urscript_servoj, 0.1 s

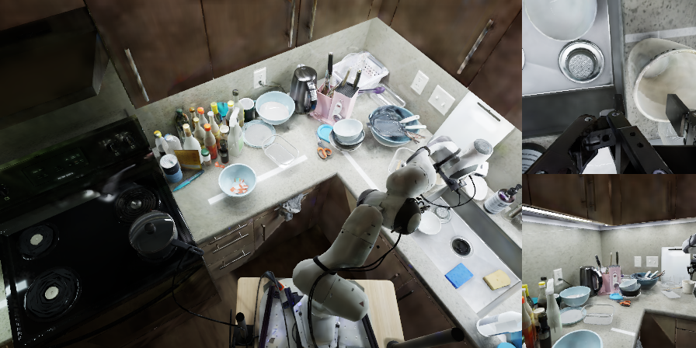R joints -32 62 -35 -55 39 118 3, 540 -631 128, 16 -10 -98, 90 42 10, 45. Camera -256 219 1456, 53 0 -85, 1 -100 0
servoj([-0.5596, 1.0767, -0.6095, -0.9596, 0.6727, 2.0549, 0.0485])
rq_move(125)

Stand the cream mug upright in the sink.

servoj([-0.5802, 1.1236, -0.6093, -0.8748, 0.6429, 2.0107, 0.1022])
rq_move(127)
